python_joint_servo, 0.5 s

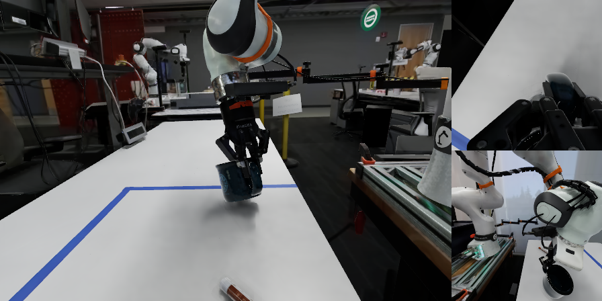R joints -45 16 25 -142 11 136 26, 377 -78 109, -23 34 -91, 82 57 0, 26. Camera 374 436 310, 11 -95 -28, -99 -11 -4
arm.servo_j([-0.778, 0.274, 0.436, -2.473, 0.187, 2.380, 0.461])
arm.gripper.move(0.026)

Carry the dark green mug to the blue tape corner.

arm.servo_j([-0.763, 0.319, 0.429, -2.375, 0.111, 2.249, 0.405])
arm.gripper.move(0.000)
